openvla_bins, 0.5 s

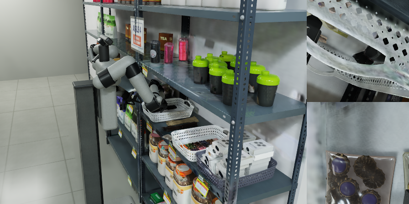R 22 68 2035, -23 81 54, 92 -1 40, 66. L -114 5 2022, 73 50 46, -59 14 79, 89. Camera 815, 0 -94 -34

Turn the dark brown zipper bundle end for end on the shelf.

160 103 108 179 107 81 186 128 128 128 128 128 128 253
